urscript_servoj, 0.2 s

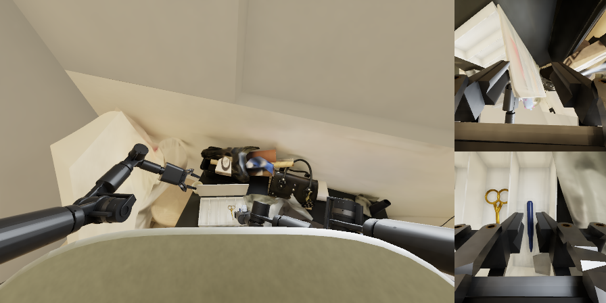R joints -63 98 18 -42 -2 45 72, 463 -84 31, 46 9 -88, 8 -100 -6, 16. L joints -126 -94 91 -38 -47 73 -52, 576 176 200, 6 -74 -67, 87 -29 40, 54. Torso joints 464. Base. Camera 118 1 982, 67 0 -75, 0 -100 0
servoj([-1.0980, 1.7168, 0.3083, -0.7253, -0.0426, 0.7786, 1.2487]) # right
rq_move(202) # right
servoj([-2.1993, -1.6436, 1.5954, -0.6630, -0.8231, 1.2723, -0.8995]) # left
rq_move(79) # left
set_torso([0.464])
set_base([0.000, 0.000, 0.0000])

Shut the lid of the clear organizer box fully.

servoj([-1.0847, 1.6735, 0.2901, -0.8633, -0.0040, 0.8791, 1.2432]) # right
rq_move(201) # right
rq_move(73) # left
set_base([0.000, 0.000, -0.0001])
